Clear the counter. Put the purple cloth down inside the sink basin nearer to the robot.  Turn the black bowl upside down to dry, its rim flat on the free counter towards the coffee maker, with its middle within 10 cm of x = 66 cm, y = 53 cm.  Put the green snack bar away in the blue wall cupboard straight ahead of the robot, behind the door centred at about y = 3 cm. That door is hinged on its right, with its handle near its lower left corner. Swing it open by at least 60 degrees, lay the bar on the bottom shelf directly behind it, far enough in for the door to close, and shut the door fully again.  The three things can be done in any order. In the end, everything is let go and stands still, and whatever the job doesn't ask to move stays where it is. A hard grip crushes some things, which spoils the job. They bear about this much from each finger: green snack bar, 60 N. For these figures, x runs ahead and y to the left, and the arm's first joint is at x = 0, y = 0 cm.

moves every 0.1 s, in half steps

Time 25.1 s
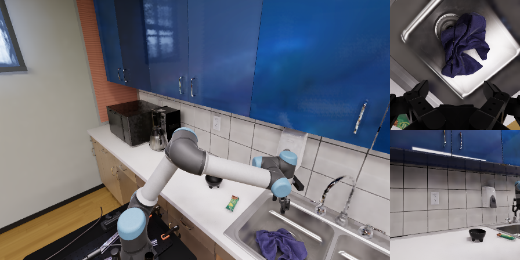C522 R606686441499600499505499400084

R400510691486464498500
R357512738482452496500
R386506679486464495500
R336510721482452493500
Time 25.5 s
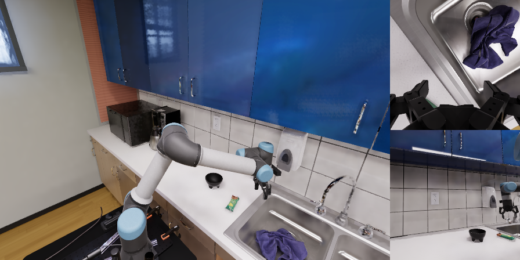C522 R592689467501600492522492403084

R369504669488462494500
R313508708484450492500
R354504658487462492500
R299508686483450490500
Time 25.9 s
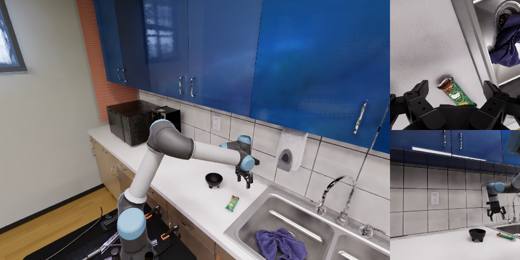C522 R573691489505599486539485409084

R342504640487462492500
R294508658484452489500
R263508661485446486500
R304506625489456488500
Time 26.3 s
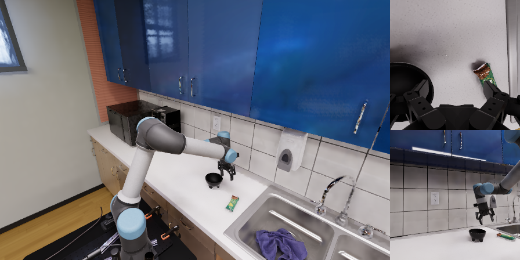C522 R550692508511597481555478420084

R295506617488454487500
R311504595490458487500
R343502574492466489500
R388498551496476491500
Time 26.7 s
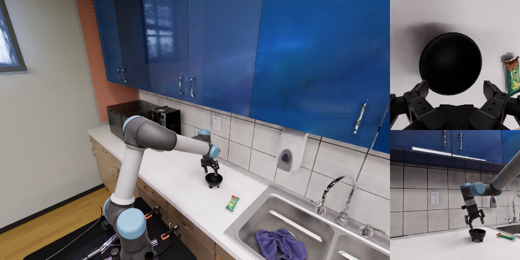C522 R527694520519596479567471432084

R431496531498486494500
R463494517499492496500
R482492509
R492492506
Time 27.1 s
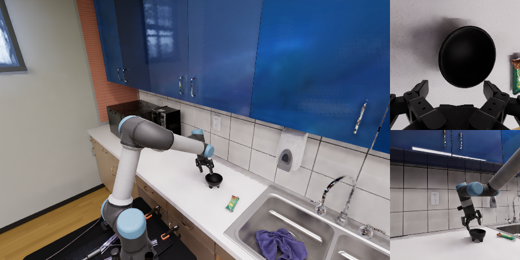C522 R521694522522595478570469435084

R495492504
R498494504
R500494503
hold
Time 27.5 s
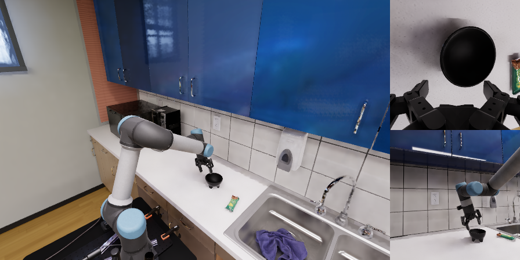C522 R521693523523595479570469435084

hold
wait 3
R501504512
R502508523501498502500
R503510535501496502500
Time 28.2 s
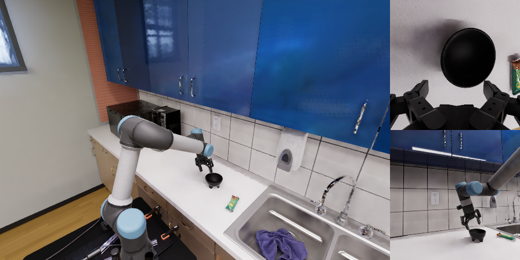C522 R521693524523595479570469435084

R502512533
R502514536500494500500
R502516536
R503518538498494501500
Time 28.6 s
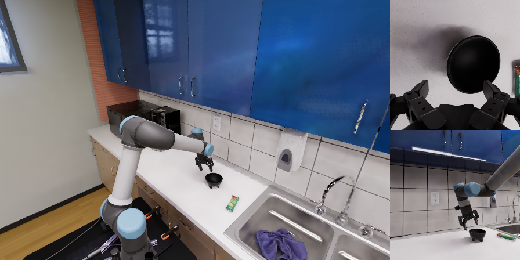C522 R521694528523595480571469437084

R504516532
R503520525
R505524516
R504528512
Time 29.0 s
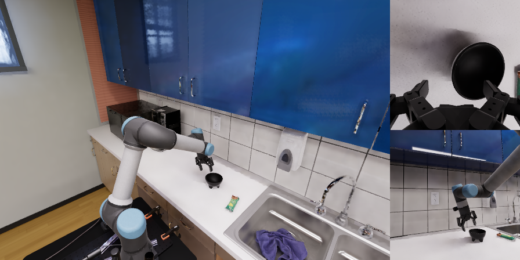C522 R522696531523595480572469438084

R504526509
R504526505
R504524502
R504524499
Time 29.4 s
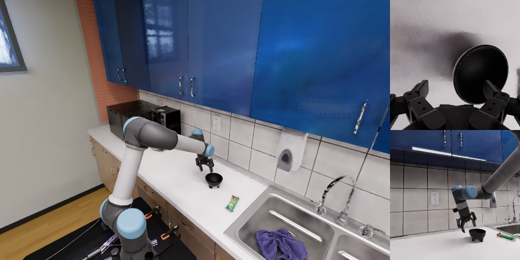C522 R522698532523595480572469438084

R505524496
R505524496
R504524495
R504522495
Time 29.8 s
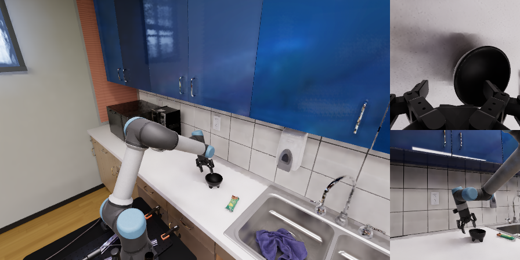C522 R523700532523595480572469438084

R504522495
R504520495
R504520495
R502520493
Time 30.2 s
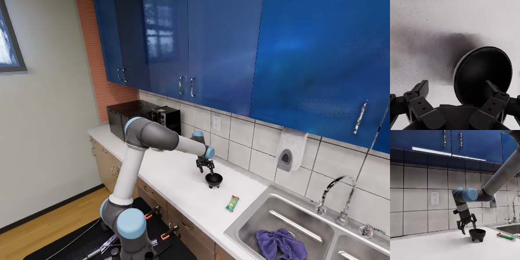C522 R523701532524595480572469438084

R501518494
R501518494
R501518494
R502518496
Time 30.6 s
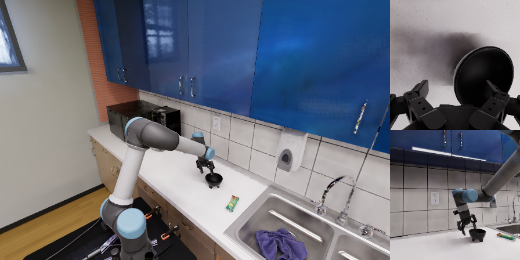C522 R523702531524595480572469438084

R504518495
R504518495
R502518493
R501516494
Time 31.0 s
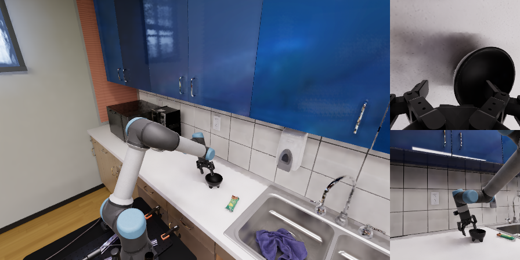C522 R524703531524595480572469438084

R501516494
R501516494
R502514496
R502512496
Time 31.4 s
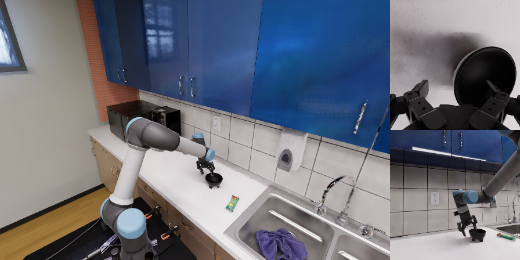C522 R524704531524595480572469438084

R500512497
R499510496
R499510496
R500508497
R500506497
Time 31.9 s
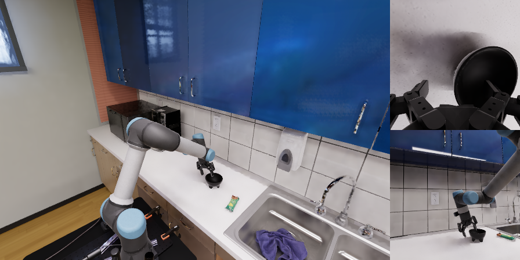C522 R524705531523595480572469438084

R500504497
hold
hold
hold
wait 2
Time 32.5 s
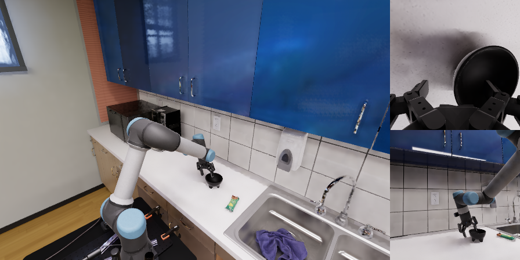C522 R524706530523595480572469438084

R500498503502498499460
R500498503502498499460
R500498503502498499460
hold
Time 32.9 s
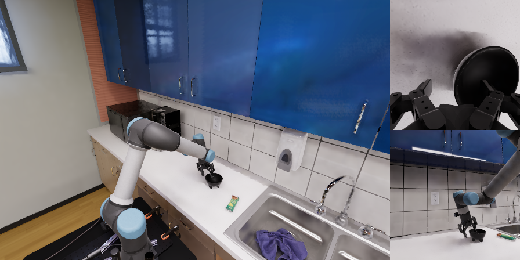C522 R524706530523595480573469438066

R500496500500500500460
R500496500500500500460
R500496500500500500460
R500498500500500500460
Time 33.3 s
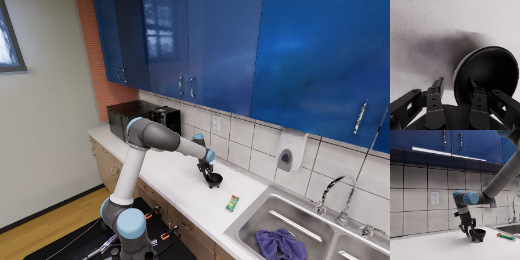C522 R524706530523595480573469438031

R500498500500500500463
R500500500500500500476
R500500500500500500490
R500500500500500500493
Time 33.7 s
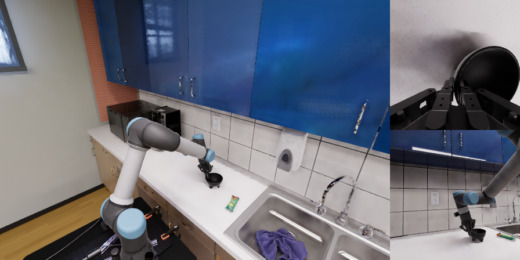C522 R524706530523595480573469438007

R500500500500500500493
R500500500500500500493
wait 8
R496498505501500502493
R486492518507502510493
R470480540517502520493
R452464563528504531493
R433442584537504543493
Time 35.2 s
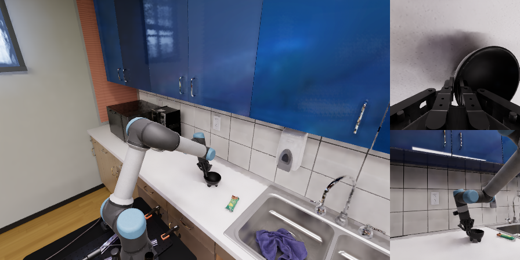C522 R520704534516598486574478437007

R417418604547506553493
R407392616553506558493
R399368622556506563493
R399350622558506564493
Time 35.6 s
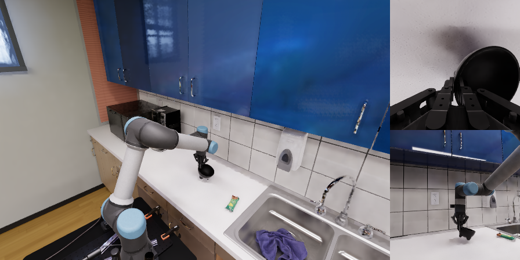C522 R509693548493600506574510434007

R403338614555506561493
R413340602552506556493
R429354582545506547493
R448384561533504535493
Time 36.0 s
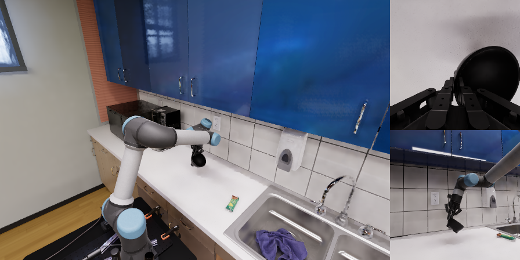C522 R498675560470591528567541438007

R469420538521502522493
R483452520512502513493
R493474510506502505493
R498486504
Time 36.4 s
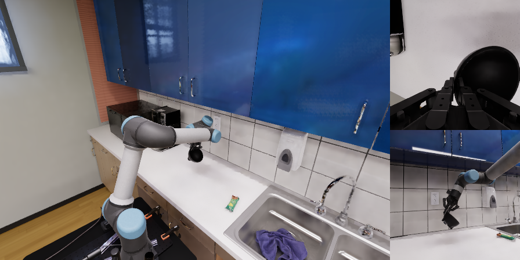C522 R495667564464587534563550440006

R501492502
R503496500
hold
hold
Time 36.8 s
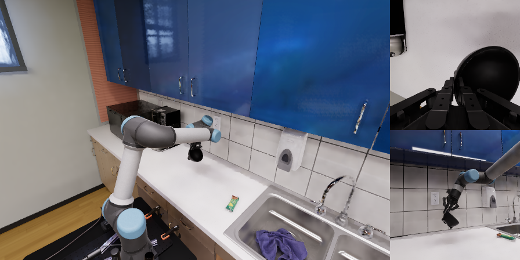C522 R495667564464587535563550440006

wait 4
R496504508502498503493
R487510527506498508493
R472518556514496515493
R453530592521494525493
R433538624531490535493
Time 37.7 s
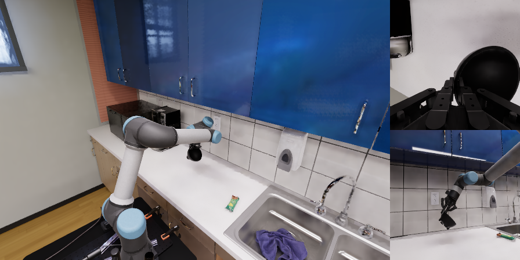C522 R492668570459583539560556444006

R413546652539488543493
R396550669547486553493
R382552677551486559493
R373552674554484567493
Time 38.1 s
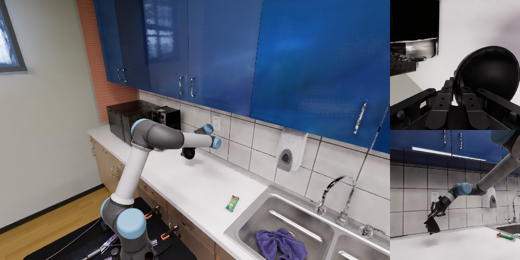C522 R481673589442564550549577459006

R367550663555484571493
R365548647555482574493
R370544626554484572493
R379542602551484572493
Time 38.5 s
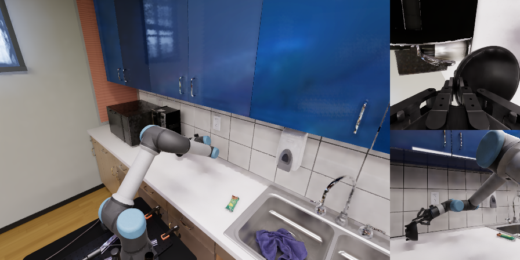C522 R466679608424531557525595481006

R390540579547484567493
R403538557541486562493
R420536540535488554493
R436532525529490546493
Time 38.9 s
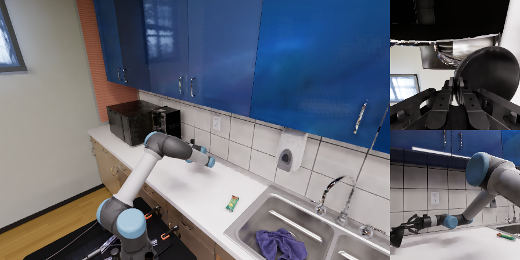C522 R454682616416500555500600500006

R454526515521492535493
R470520507514494522493
R481514504507496512493
R488510501505498506493
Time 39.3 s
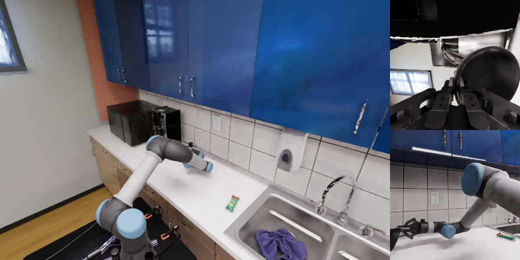C522 R450684617416487552489599507006

R491508502
R494508502
R496508501
R497506502
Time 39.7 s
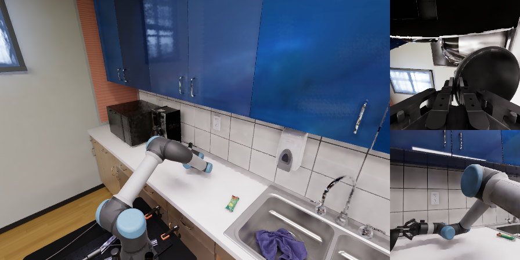C522 R449685617416485552488599508006

hold
hold
hold
hold
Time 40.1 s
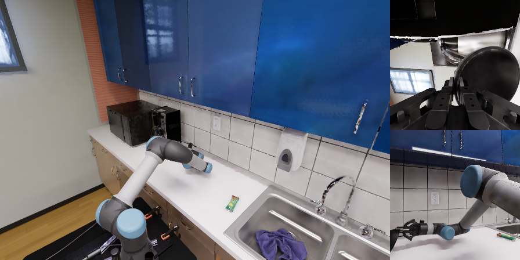C522 R449685617416485552488599508006

hold
R502510499
R502520499
R502526499
R502532499
